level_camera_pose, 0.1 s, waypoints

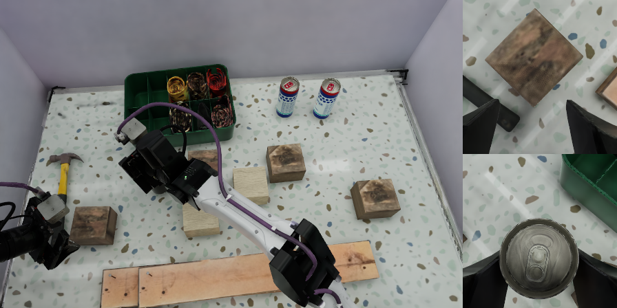R -214 766 375, -63 58 52, 64 0 77, 57. L -386 781 209, 50 70 52, 72 1 -70, 71. Camera 872, -1 88 47, 100 1 0
R446692344437558552564500577057 L403695302550570552572501430071

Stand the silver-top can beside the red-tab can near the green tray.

R447684344436554554564500577035 L404695302550570551572500430070
